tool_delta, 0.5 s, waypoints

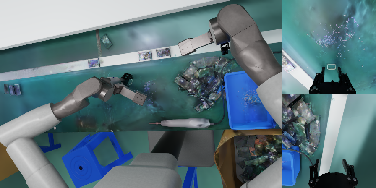R 45 798 113, 0 100 0, -29 -1 96, 70. L -355 868 -55, 1 100 0, -44 1 -90, 39. Camera 895, -32 94 -12, 95 32 0

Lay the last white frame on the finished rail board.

R500500500500500500501 L499500516499500500499
